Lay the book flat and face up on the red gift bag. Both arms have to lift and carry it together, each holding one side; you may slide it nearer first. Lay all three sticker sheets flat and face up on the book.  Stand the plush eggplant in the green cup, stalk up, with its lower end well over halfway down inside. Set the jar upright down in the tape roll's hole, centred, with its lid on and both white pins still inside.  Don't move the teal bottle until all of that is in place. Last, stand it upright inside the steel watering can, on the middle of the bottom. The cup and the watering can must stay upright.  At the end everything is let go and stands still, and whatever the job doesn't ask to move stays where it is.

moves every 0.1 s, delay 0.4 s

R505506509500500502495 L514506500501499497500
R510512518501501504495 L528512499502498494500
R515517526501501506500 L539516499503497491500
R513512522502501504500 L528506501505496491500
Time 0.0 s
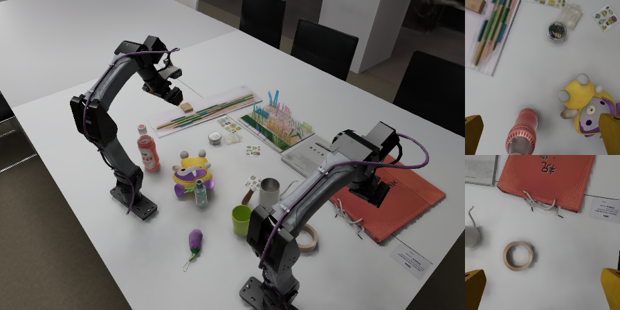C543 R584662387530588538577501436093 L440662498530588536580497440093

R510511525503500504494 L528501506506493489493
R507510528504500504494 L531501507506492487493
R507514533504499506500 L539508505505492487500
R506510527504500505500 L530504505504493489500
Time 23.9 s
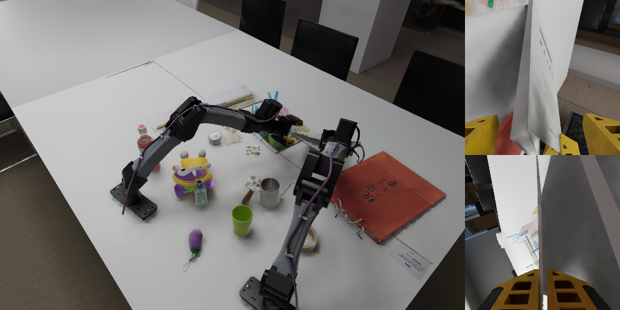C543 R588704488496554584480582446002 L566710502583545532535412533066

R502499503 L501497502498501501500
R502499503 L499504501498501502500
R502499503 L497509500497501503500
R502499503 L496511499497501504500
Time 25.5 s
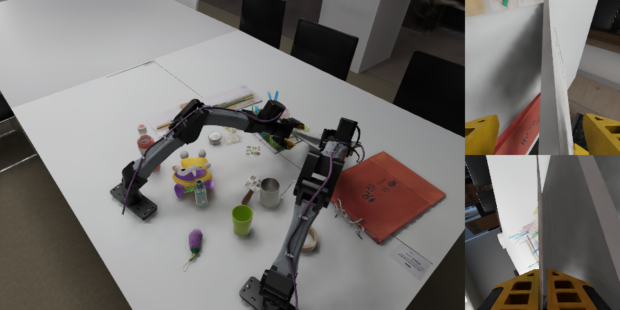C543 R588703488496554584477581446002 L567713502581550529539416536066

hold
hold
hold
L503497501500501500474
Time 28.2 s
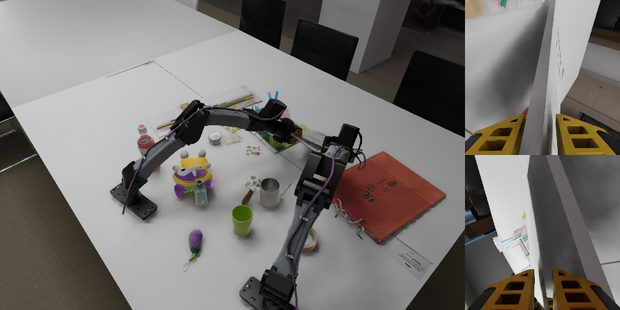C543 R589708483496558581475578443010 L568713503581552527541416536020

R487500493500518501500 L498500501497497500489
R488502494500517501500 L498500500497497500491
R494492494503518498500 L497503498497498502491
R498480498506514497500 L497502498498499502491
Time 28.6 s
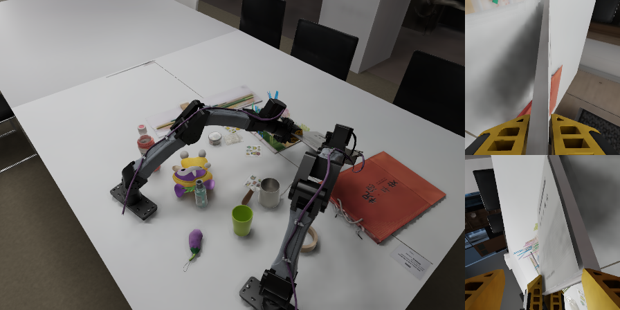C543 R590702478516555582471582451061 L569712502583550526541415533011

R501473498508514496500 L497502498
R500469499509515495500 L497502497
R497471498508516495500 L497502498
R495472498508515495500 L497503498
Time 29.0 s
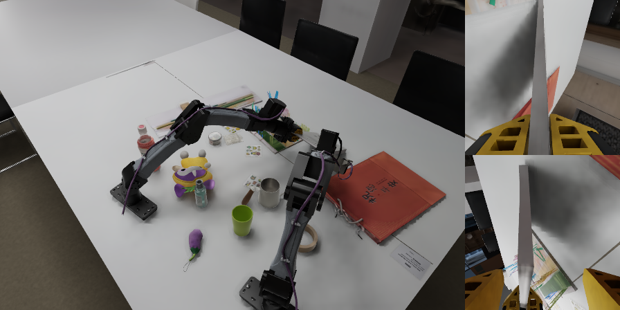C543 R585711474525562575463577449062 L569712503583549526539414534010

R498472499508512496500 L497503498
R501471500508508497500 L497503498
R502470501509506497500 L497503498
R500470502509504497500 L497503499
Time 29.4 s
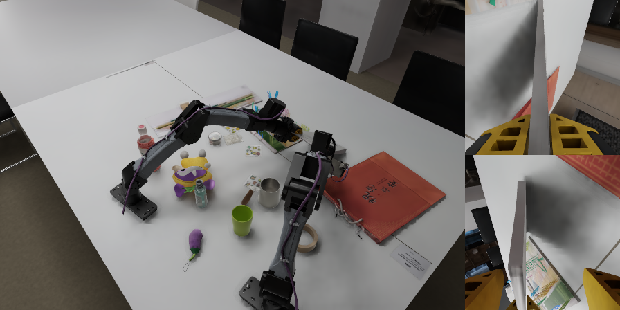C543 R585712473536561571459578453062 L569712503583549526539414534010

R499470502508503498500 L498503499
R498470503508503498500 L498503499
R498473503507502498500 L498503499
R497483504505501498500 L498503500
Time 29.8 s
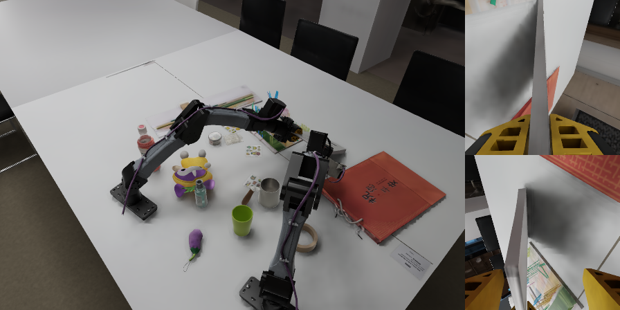C543 R585712473541561568457579455062 L569712503583549526539415534010

R498495502 L498504500
R499503501 L499503500
R500505500 L500502499
R500505500 L500502500
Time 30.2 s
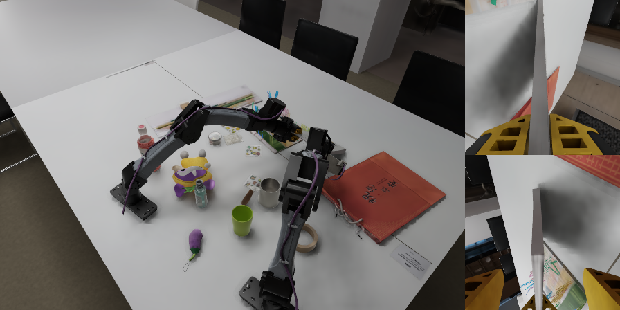C543 R585705473544556571458582462062 L569711503583549526539415535010

R500505500 L499502500
R500505500 L499502500
R500505500 L500503500
R500504500 L500502500
R500505500 L499502500
R500504500 L500502500
R500504500 L500502500
R500504500 L500502500
R499509504498500502500 L500502500
R498514509498501504500 L500502500
R501516513498501504500 L500502500
R503514516498501504500 L500502500
R505510515 L500503500
R505507514 L500503500
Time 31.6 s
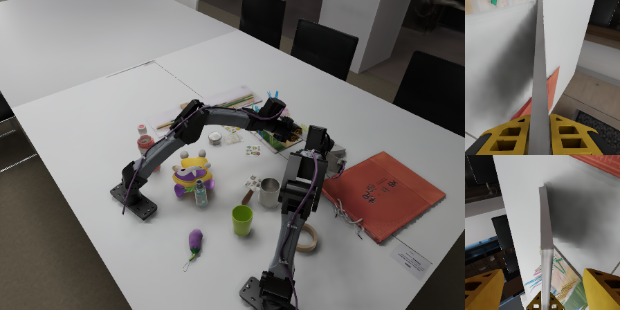C543 R585704474544554571458583463062 L568711503583549526539415535010

R504506510 L500502500
R504508509 L500502500
R505507508 L500502501
R505508509 L500502501
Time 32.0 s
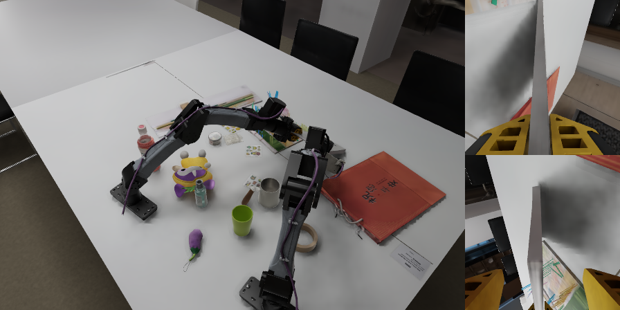C543 R586708477544556571456582463062 L568711503583549526539415535010

R506505509499500502500 L500502500
R506503509500500501500 L500502500
R506500509
R505500508 L500502500
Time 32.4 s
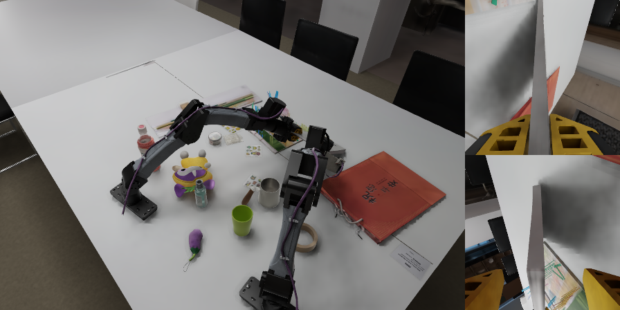C543 R587710480544556571456582463062 L568711503583549526539415535010

R504500506 L500502500
R503502504
R502504503 L500502500
R502504503
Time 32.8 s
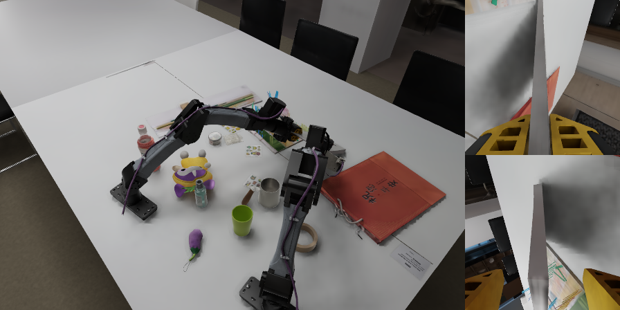C543 R588710482544555571456582464062 L568711503583549526539415535010

R502504503
R501504502 L500502500
R500504500
R500503499
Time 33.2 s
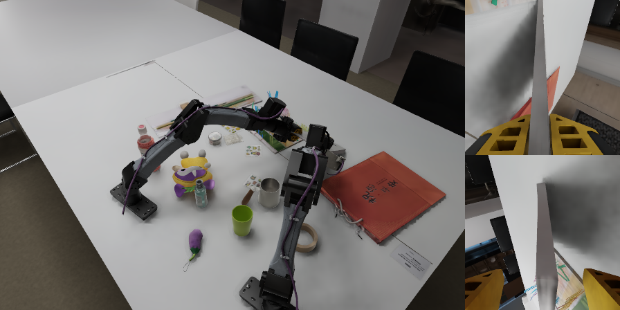C543 R588709483544554571456583464062 L568711503583549526539415535010

hold
hold
hold
R502499500
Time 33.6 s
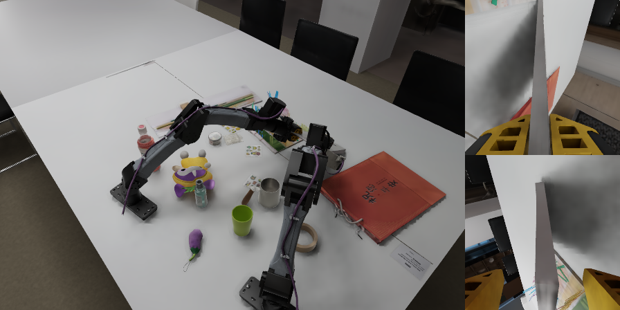C543 R588710483543556571456582463062 L568711503583549526539415535010

R502499500
R502499500
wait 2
R501500500501500500460
R500500500501500500460
R500500500501500500460
R500500500501500500476
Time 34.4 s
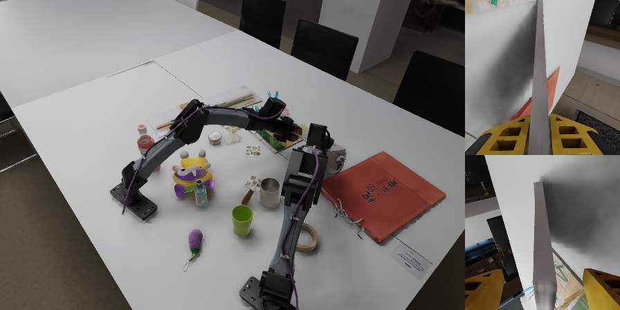C543 R588710483543556571455581463063 L568711503583549526539415535010

R500500500501500500488
R500500500501500500490
R500500500501500500490
R500500500501500500490
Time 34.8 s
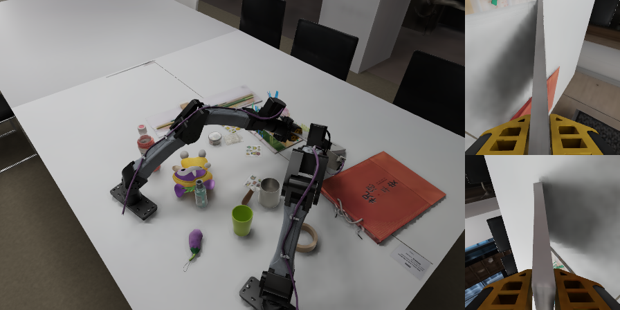C543 R588710483543556571455581463012 L568711503583549527539415535010

hold
hold
hold
hold
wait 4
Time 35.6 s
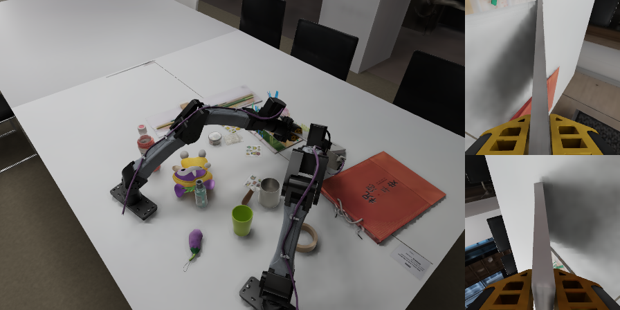C543 R588710483543556571456582463011 L568711503583549527539415535010

hold
hold
hold
hold
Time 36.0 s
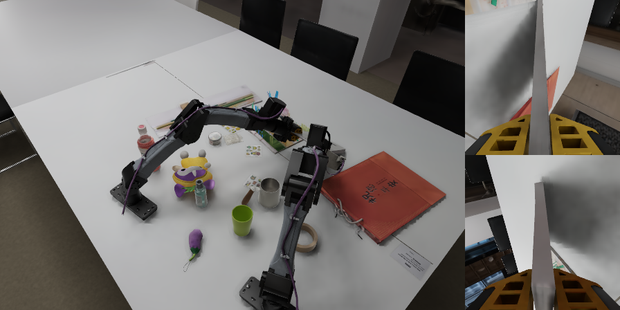C543 R588710483543555571456582463011 L568711503583549527539415535010

hold
R500492499 L499493500
R500483499 L499485500501500499491
R500475499501500500490 L499477500
R500467499 L499469499
R500460499501500499490 L499461499
R500454498 L500455499502500497491
R501448498502501497491 L501450500504501495491
R502442498503501496491 L501445500505501494491
R503445498504501495491 L502448501505501493491
R504447498505501494491 L503450501506501492491
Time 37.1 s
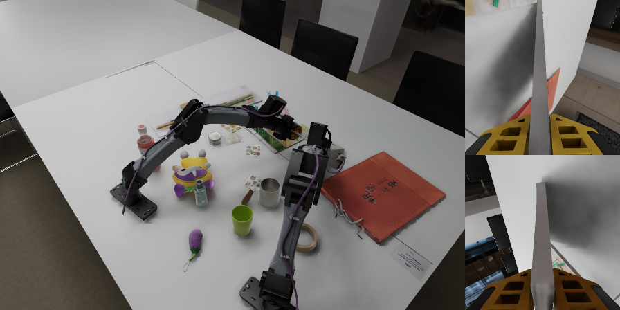C543 R587709484541556571455581462010 L568709503581552527541417537010

R505449499506502493491 L504452502506501491491
R505449499506502492491 L505453502507501490491
R505449499506502492491 L505453502507501490491
R506449499506502492491 L505452502507501490491
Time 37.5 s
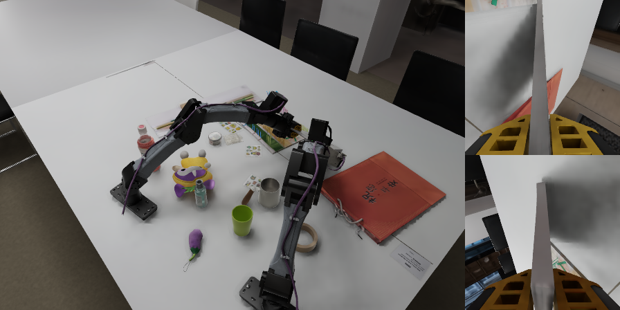C543 R586707483539560570453578460010 L566707503579556526544419539010

R505450500506502493491 L505454503507501491491
R505453502507501493491 L505456504507501491491
R505460505508501493491 L505462504507501491491
R504472506507500494491 L504473504506501493491
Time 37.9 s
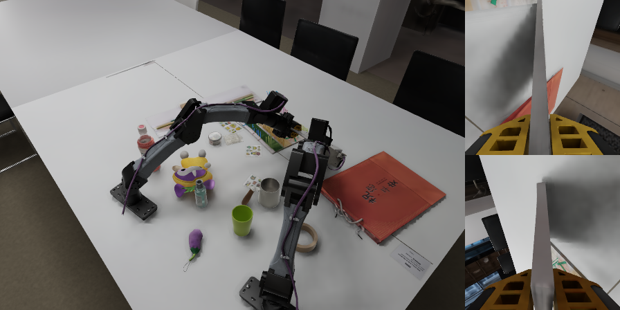C543 R586706483539560570452578459010 L566707502579556526544419540010

R503485506505500497491 L503486504505501495491
R503495505504500498491 L503495504503501497491
R503499505503500500491 L503499503503501498491
R502500504 L502500503
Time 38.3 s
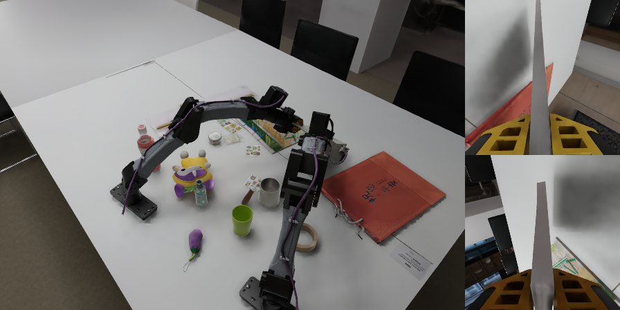C543 R587697482542557570455581461010 L567698501582551526540417537010

R501501504 L502502502
R501502503 L501504501
R500504502 L500505500
R500505502 L500506500
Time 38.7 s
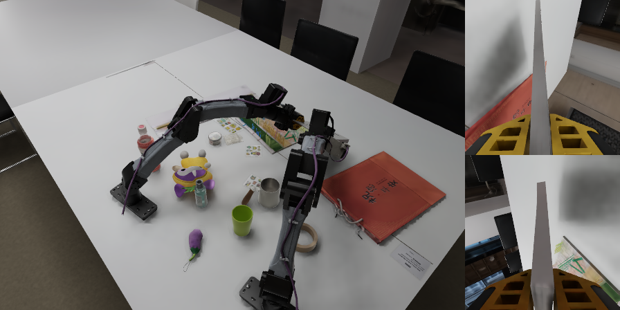C543 R588694482544555571457583463010 L568695502583548527538414535010

R500505502 L500507499
R500506501 L500507499
R500506501 L499507499
R499506501 L499507499
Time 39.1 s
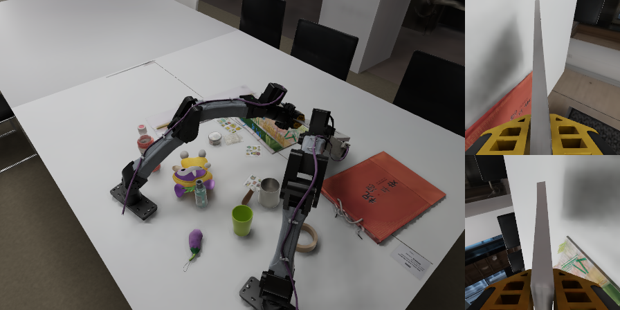C543 R588693483545553572458584464010 L569694503584546528537413534010

R503505487500501501491 L504507485499502502491
R506505472 L508507471498503502491
R508505464499502501491 L510506464498503502491
R511500452498504500491 L513501456498503500491
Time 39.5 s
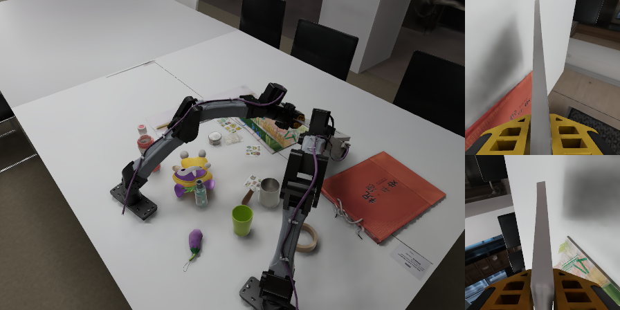C543 R588693483545553572458584464010 L569694503584546528536413533010

R513492449499505498491 L514494453498503499491
R512490452500504497491 L513492456499503498491
R512488452500504497491 L513489456500503498491
R512488452500504497491 L513488456500503498491
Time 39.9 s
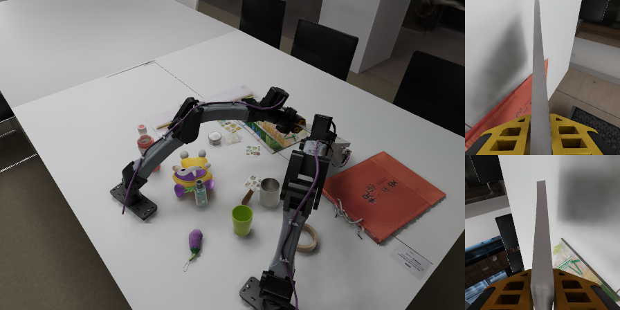C543 R589697478544555572456582464010 L570698498584548526539414533010

R511489455501504498491 L512489459500503499491
R511490453501504498491 L512490456500503499491
R512490451501504498491 L513490455500503499491
R511491454501504498491 L513490458500503499491
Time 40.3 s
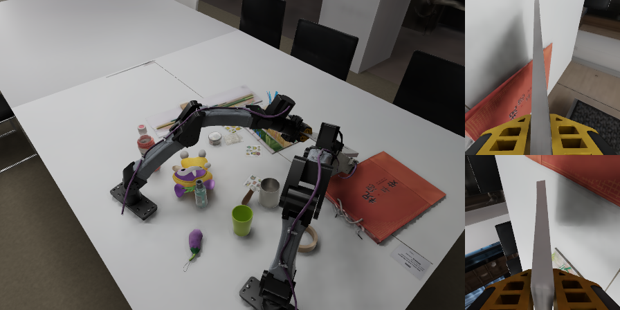C543 R593697465547556569455582464010 L574698485585548522540414533010

R512492452501505498491 L514491456500504499491
R512497451500505498491 L515496455499504500491
R511504452498505500491 L514503457498504501491
R512517451497506501491 L515516456497504502491
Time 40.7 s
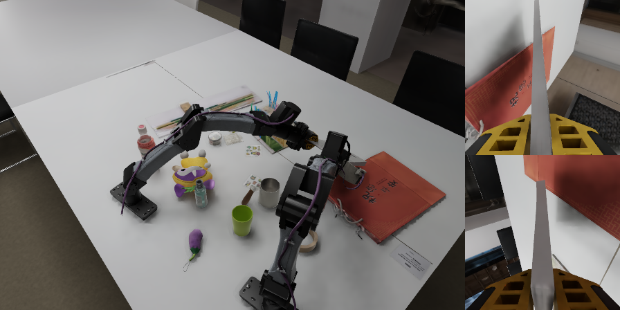C543 R596695452549555568455582465010 L578697474586547520540414533010

R511526454496506501491 L514525459497504503491
R510531455496506502491 L514531460496504503491
R507525466496505501491 L511526470496503503491
R506523476497504500491 L508523480497502502491
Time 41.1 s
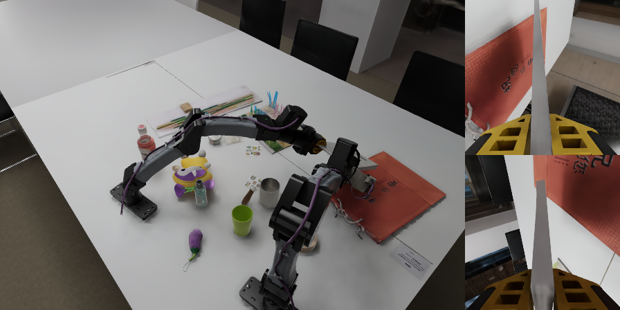C543 R599690441552551568457585469010 L582692463588543519537412529010

R505520484498504499491 L507521487
R504522486498504499491 L507522489
R504525486497504499491 L506526490
R504527486496504500491 L505529489497501501491
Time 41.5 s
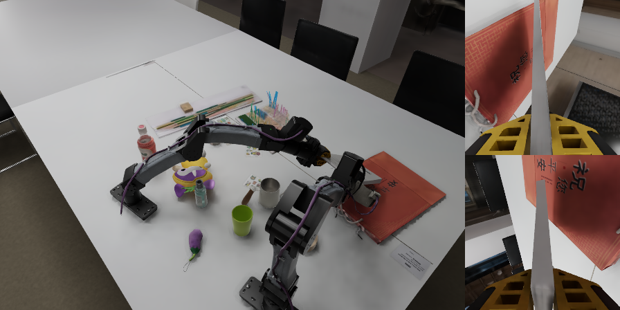C543 R601696432552554566454583469010 L585698454587546516540413529010

R503529487496503500491 L505531490496501502491
R503530488495503501491 L504531491496501502491
R503530489495503501491 L504531491496501503491
R502532489495503502491 L504533491496501503491
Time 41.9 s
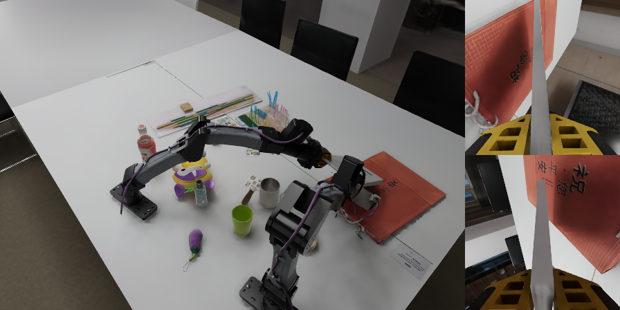C543 R602698431553551567455584471010 L586700453588544516539412528010

R502530488495503502491 L503531491496500503491
R501527488495503502491 L503528491496500503491
R501524488495503502491 L503526492496501503491
R501523488495503502491 L503524491496501503491
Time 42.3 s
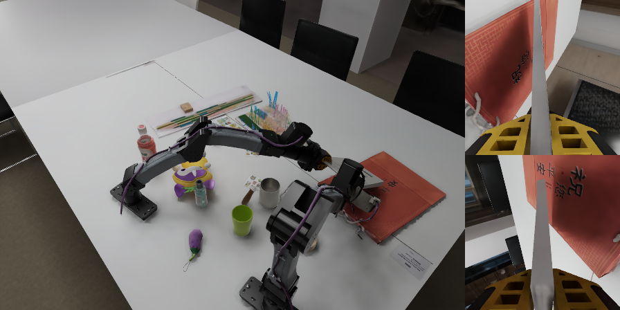C543 R603700431554551567456585471010 L586702453589543516538412527010

R501523488495504502491 L502524491496501503491
R501523488495504502491 L502525491496501504491
R501522489495503502491 L502523493496500504491
R500516492496503502491 L501517495497500503491
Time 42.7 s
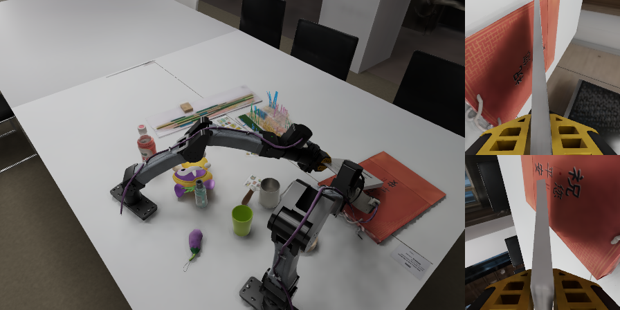C543 R603701431554551567456585471010 L586703453589543516538412527010

R500507496497502500491 L500507498
R499505497 L499505498
R499505497 L499505499
R499505497 L499504499
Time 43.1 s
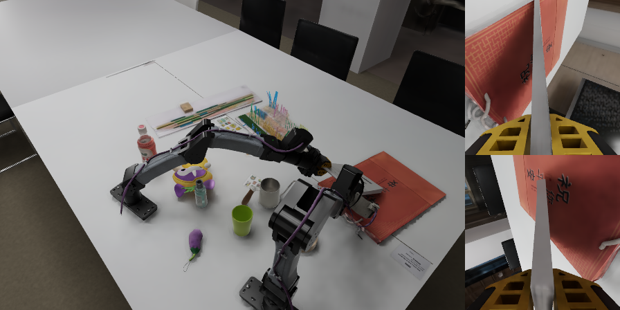C543 R603706429554553565455584470010 L587708451588545514540413529010

R499505497 L499504499
R499504497 L499504499
R499504498 L498504499
R499504498 L498504500
R499504498 L498504500
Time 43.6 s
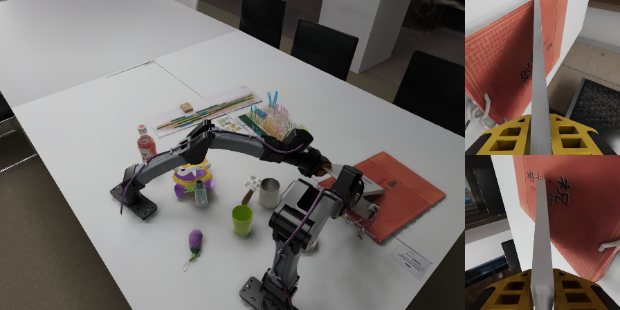C543 R603706428555553565455584470010 L587708451589544513539413529010

R499504498 L498504500
R499504498 L498503500
R498504499 L498503500
R498504499 L498503500
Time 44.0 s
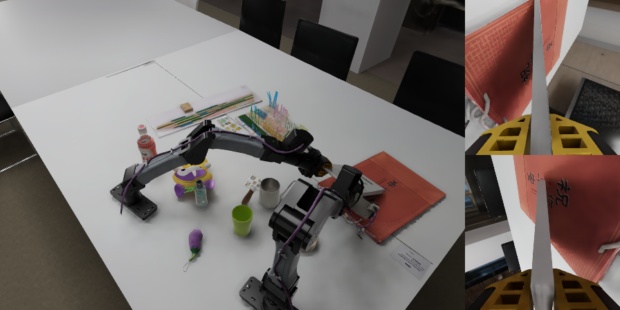C543 R604706428556553564455584470010 L588708451589544513539413529010

R498504499 L498503501
R498504499 L498503500
R498504499 L498503501
R498504499 L498502501
R498503499 L498502501
R498503499 L499502501
R498503499 L499502501
R498503499 L499502501
R499503499 L499502501
R499503499 L499502501
R499503499 L499502501
R499503499
R499503499 L499502501
R499503499 L499501501500499501521
R499503499 L499501500500500501521
R499503499 L499500501500500500517
R499503499 L502495502
R499503499 L502494502
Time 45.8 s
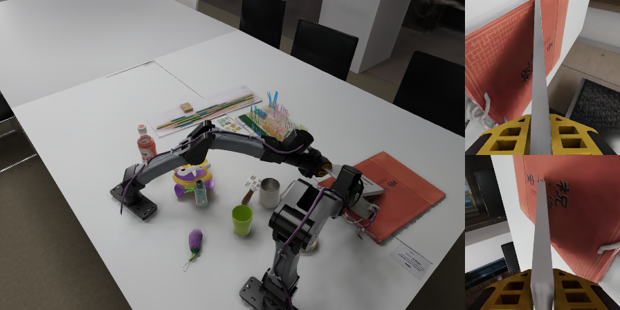C543 R604706428556553564455584470010 L588709450588545513540413530012

R499503499 L502495501
R499502500 L502494501
R499502500 L502495500
R499502500 L502495500
R499502500 L502495500
R499502500 L501495500
R499502500 L501495500
R499502500 L501495500
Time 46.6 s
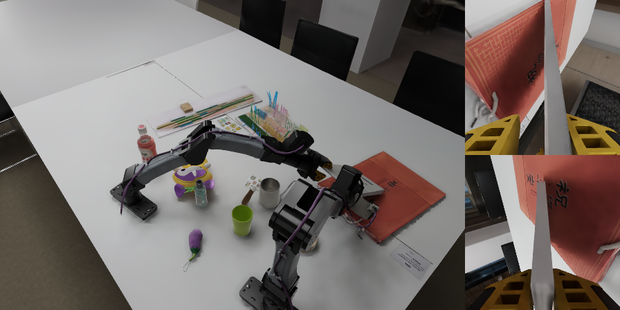C543 R604706428556553564455584470010 L587710450587548513542415531030

R499502500 L501495499
R499502500 L501495499
R499502500 L489489498
R499502500 L477484498
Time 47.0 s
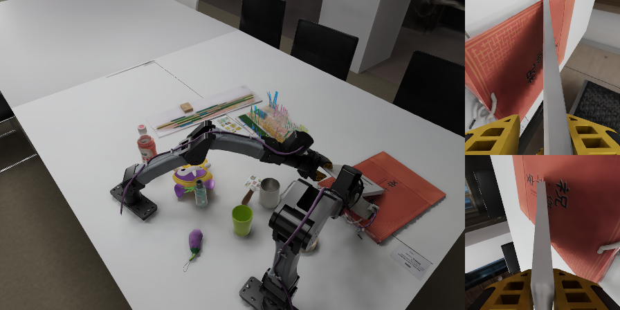C543 R604706428556553564455584470010 L587711450587547513541414531030

L469475497
L468467497
R510508500503501498491 L468465497
R521516501505502494491 L466462497
R530523502507503490491 L476465497
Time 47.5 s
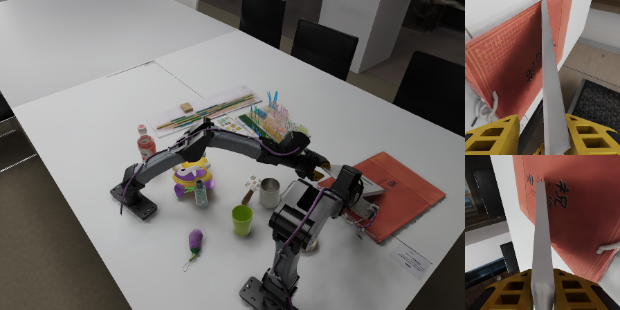C543 R604706428556553563455584469010 L583709450588545514540413530031

R533527501507503487491 L490463498500500495500
R533526500507503486491 L500466499500500494500
R531523500507502487491 L501473499500500495500
R521516499505502490491 L501474499500500495500
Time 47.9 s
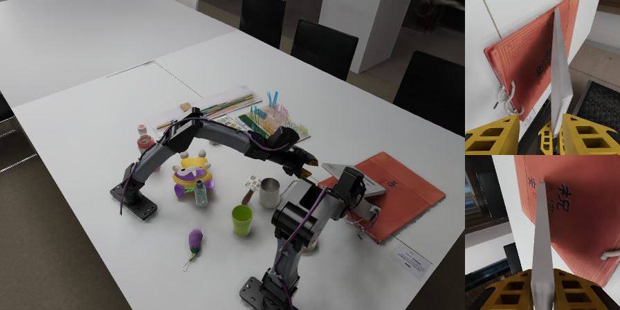C543 R607708428558550564456586473010 L571707449585551513545416531031

R518514499504501492506 L502474499500500495500
R516513499503501493500 L502474499500500495500
R517514499503501494500 L502476499500500495500
R514510500502501495500 L502481499500500496500
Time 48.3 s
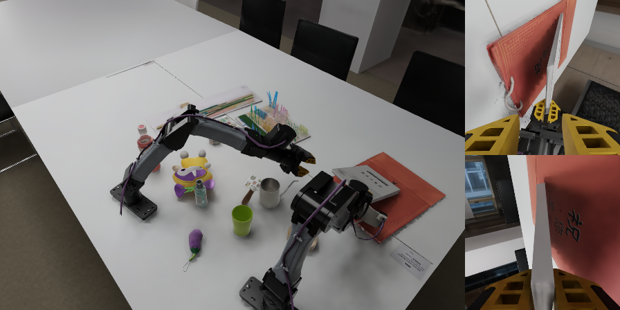C543 R618716429566538565466592481010 L570704449585550513545416530031

R511505502497500502519 L503488499500500497500
R508503503491499509519 L503494499
R508496507489498512521 L502499500
R508487512489497513511
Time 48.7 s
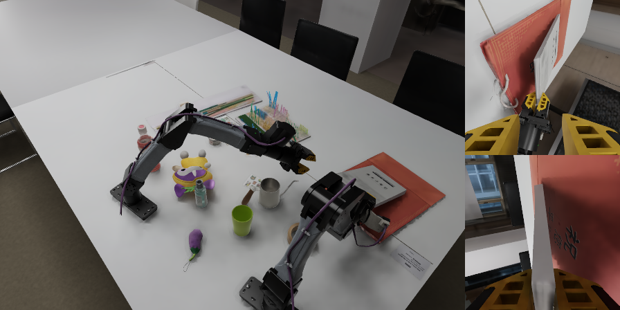C543 R622721429569532565471594484011 L570700449586548514543415530031

R504488511488496514516 L501502499
R503488512487496515511 L501502499
R500485511492495509506 L501502500
R499487510493495509500 L501502500
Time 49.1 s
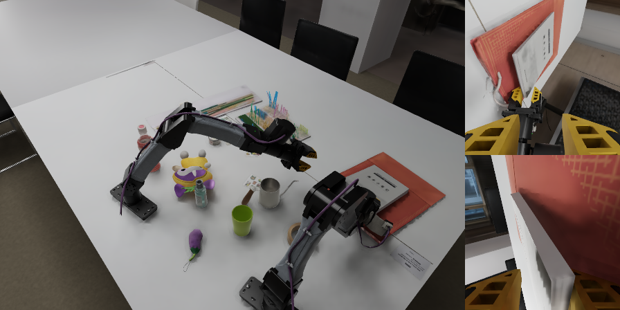C543 R625727427565548559459588474035 L570697449587547514541414530031

R501487512494495508500 L501502500
R503486514495495507500 L501503499
R504484515499494503500 L500503500
R504485516502494499500 L500504499
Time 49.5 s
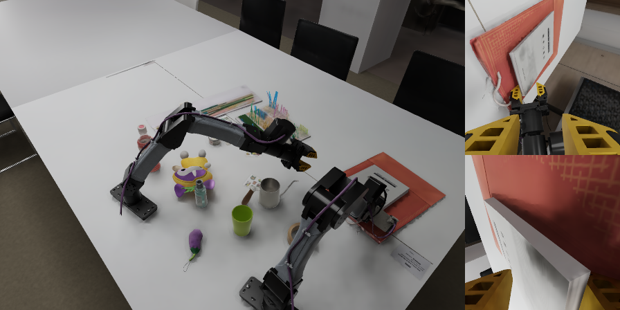C543 R626729428556565551446575462048 L570697449587546514541414530031

R504485517504494497500 L500503500
R507482521506494495500 L500503500
R507481521507494494500 L500503500
R507481521507494494500 L500503500
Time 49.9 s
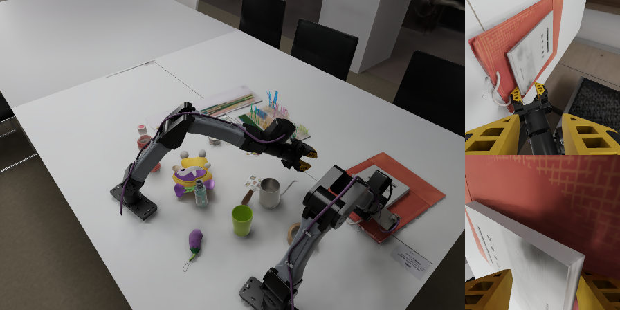C543 R626729427548577543438564455048 L570697449588546514541414530031

R507482520507495494500 L500503500
R507483518507496494500 L500503500
R505488513505497495500 L500503500
R504493508504498496500 L500503500
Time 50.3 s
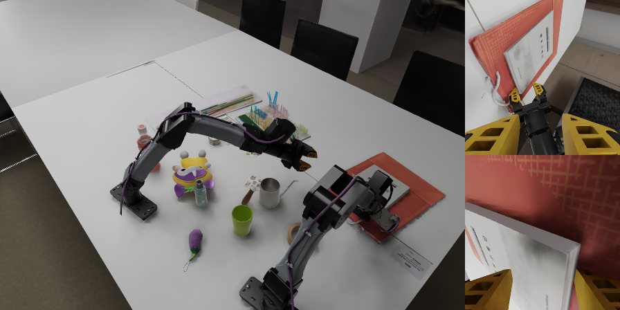C543 R625730426546579541437562453048 L570697449588546514541414530031

R502496505502499498500 L500503500
R501498503 L500503500
L500503500
L500503500
